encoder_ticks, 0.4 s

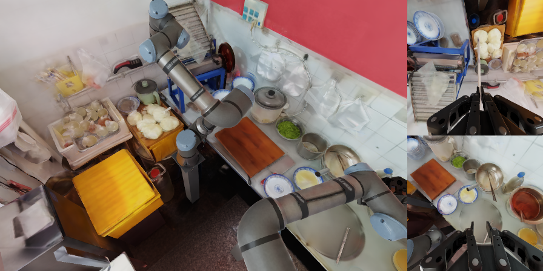R joints -112 -70 -108 -83 109 -60, 340 -488 355, 27 25 -93, 64 -77 -2, 36. L joints 15 -59 -88 -95 77 199, 100 667 563, 9 49 -86, -99 13 -3, 6. Camera -339 -279 1207, 36 45 -82, 78 -63 0
776,1257,820,1103,3291,1369,36,2223,1372,1047,966,2928,4313,6

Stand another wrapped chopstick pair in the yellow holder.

533,1227,667,1288,3296,1330,22,2437,1290,1031,1176,2789,4439,0
